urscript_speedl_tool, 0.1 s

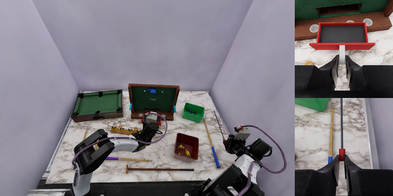R 464 740 347, 2 50 86, 100 0 -2, 13. L 27 778 476, 16 39 91, 98 1 -18, 12. Camera 840, 1 73 68, 100 -1 0

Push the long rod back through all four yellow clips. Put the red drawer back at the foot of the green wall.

speedl(in_tool([-0.004, 0.001, -0.001, 0.00, 0.00, 0.00]), a=5) # right
rq_move(255) # right
speedl(in_tool([0.011, 0.000, 0.032, -0.03, -0.01, 0.02]), a=5) # left
rq_move(255) # left
